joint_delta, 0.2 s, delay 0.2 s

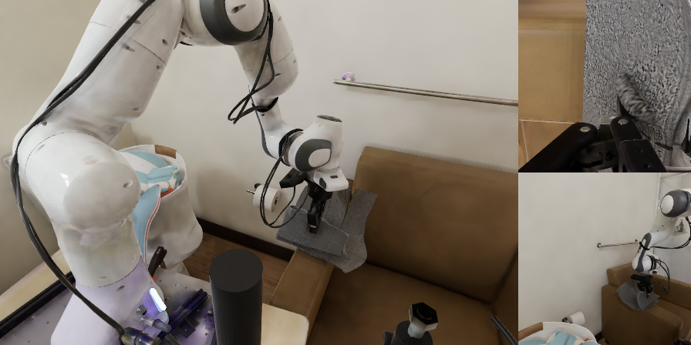R joints -23 40 -9 -118 7 152 61, 452 -313 -56, -11 1 -99, 99 -12 -11, 30. Camera -261 -374 571, 81 27 -53, 32 -95 0

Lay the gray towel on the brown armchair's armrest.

R505496494496498498502540
